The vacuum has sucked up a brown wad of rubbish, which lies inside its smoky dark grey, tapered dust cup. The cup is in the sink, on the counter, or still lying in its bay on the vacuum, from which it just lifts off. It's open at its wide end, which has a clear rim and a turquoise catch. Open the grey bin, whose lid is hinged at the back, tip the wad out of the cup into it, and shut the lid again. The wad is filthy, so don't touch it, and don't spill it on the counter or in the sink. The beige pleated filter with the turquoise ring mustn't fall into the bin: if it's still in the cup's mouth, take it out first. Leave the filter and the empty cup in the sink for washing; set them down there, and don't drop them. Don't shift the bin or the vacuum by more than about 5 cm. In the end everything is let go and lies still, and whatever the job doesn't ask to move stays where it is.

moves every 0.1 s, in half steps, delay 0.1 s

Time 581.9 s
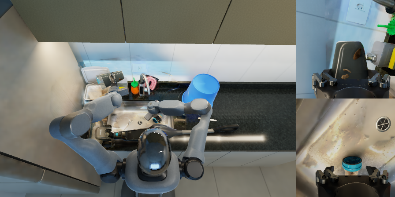C556 R529812410512598517428497569080e595696367 L441718450483533593526592472087e424639312

R545394480503488512500 L476480493523492473490
R551394479503488512500 L474478493525490473490
R547394482503488512500 L476482493523490473490
R549394482502488510500 L478488493523492473490
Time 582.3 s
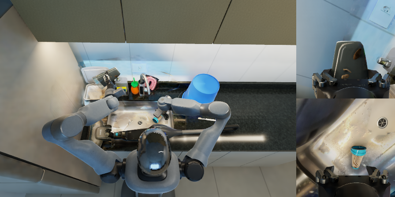C556 R539791406502598518423490563080e613686353 L435712449481518596545589492087e416643312

R549394484504488510500 L476488491523490473490
R549392486505488512500 L473494487523488473490
R549394486503490512500 L473494487523486473490
R545402488505490512500 L471500485521486473490
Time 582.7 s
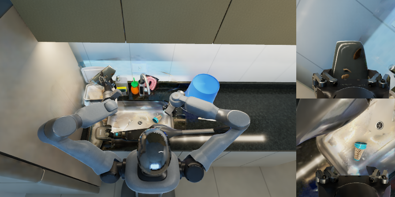C556 R550770402493598519419483556080e628682337 L428708447474505596562578513087e408649314

R542410490504492510500 L473500485523486475490
R532430490502494506500e525486445 L471500485523486475490
R524444497502494506500e514480457 L471502485521486473490
R514470499 L473500487521486475490e497514526
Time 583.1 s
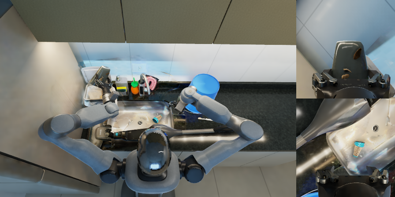C556 R556756399486597520417478551080e635682326 L420706444463494593572561533087e404655319

R506488504 L477500489519488479490e507508526
L484500493513492485490
Re494478492 L488500497509494488490
Re494478492 L494502498506498494490
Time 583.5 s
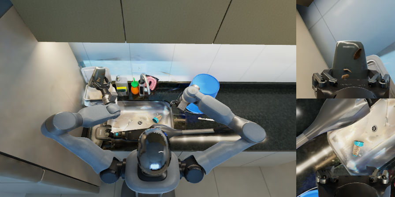C556 R557755400485597520417477551080e635680324 L416705442455488588576547545087e403657322

R502496502 Le508494504
L502504500e510492502
L506500502
L504500502
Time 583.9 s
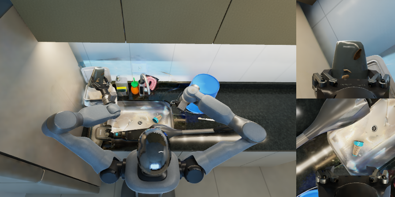C556 R557755400486597520417477551080e635678323 L415705442455488588576546546087e404657323

L504502502
L504500500
hold
hold
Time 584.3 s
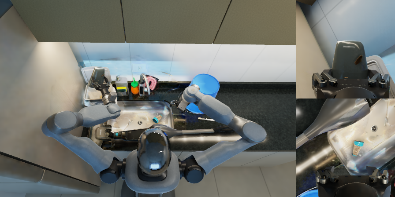C556 R557755400486597520417477551080e635678323 L416705442455488588576546545087e404657323

hold
hold
hold
hold
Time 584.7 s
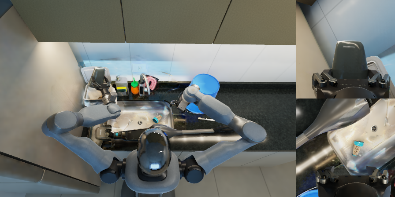C556 R557755400486597520417477551080e635678323 L416705442455488588576546545087e404656323

hold
hold
L532494492488506501490
L565488483478514501490
L599474477476522501490
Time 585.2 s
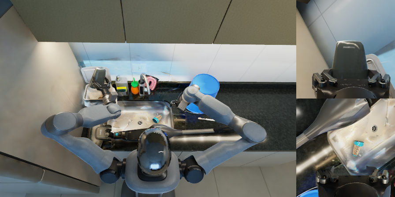C556 R557755400486597520417477551080e635678323 L422705441459496591578550538087e405653318

L605476473472524501490e521454429
L607478473472526501490e523458431
L601482471474524501490
L591504472472524501490
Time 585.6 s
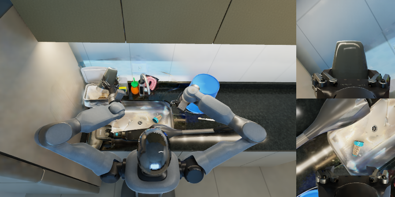C556 R557755400486597520417477551080e635678323 L443703435475517595582556512087e407647306

L587514472472524501490
L577536470472524501490
L573548470472524501490
L560572467470524501490e504496494
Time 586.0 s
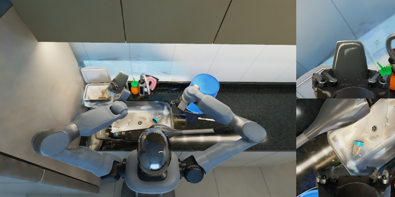C556 R557755400486597520417477551080e635678323 L460711429491537592581557485087e408645300

L556582467472524501490e504498504
L548594468470522501490
L548602468470524501490
L543602470470522501490
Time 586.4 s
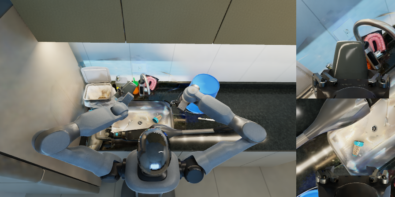C556 R557755400486597520417477551080e635678323 L471729422507556583575552459087e409645303

L537608470468522504490e526490539
L527608477468520506490e540484546
L517608483468518508490
L509612488466516510490
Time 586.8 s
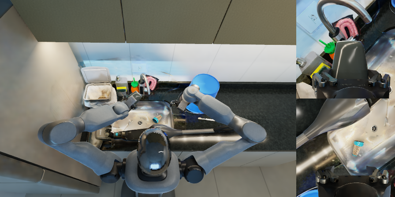C556 R557755400486597520417477551080e635678323 L478752415516574566565543437087e415644313

L504614490467514512490e552500578
L498614494469514514490e566502581
L494612496469514514490
L492614496467514514490
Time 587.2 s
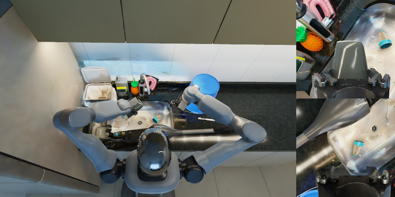C556 R557755400486597520417477551080e635678323 L479776412514589544553531421087e425646329

L492616498467514514490e565536593
L492616498469514514490e569546595
L490614498469514514490
L490614498469512514490
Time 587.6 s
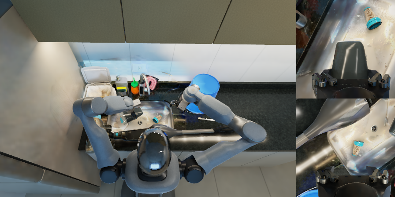C556 R557755400486597520417477551080e635678323 L478800410509598520540515410087e437656347

L492614500469512514490
L494604500477510511490
L494594504484506507490
L496576502490502504490e500568540
